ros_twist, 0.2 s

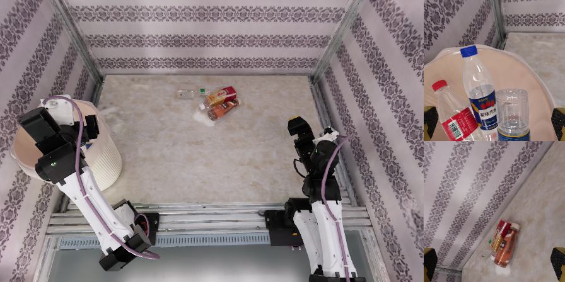R 258 -297 263, 98 6 -18, -12 -50 -85, 93. L 223 419 368, 82 32 -48, 26 -95 -19, 92. Camera -181 25 950, 49 -3 -87, -3 -100 2

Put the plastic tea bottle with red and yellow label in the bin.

right_twist: {linear: {x: 0.000, y: 0.000, z: 0.000}, angular: {x: 0.00, y: 0.00, z: 0.00}}
right_gripper: {position: 0.093}
left_twist: {linear: {x: 0.085, y: -0.116, z: -0.018}, angular: {x: 0.00, y: 0.08, z: -0.36}}
left_gripper: {position: 0.089}
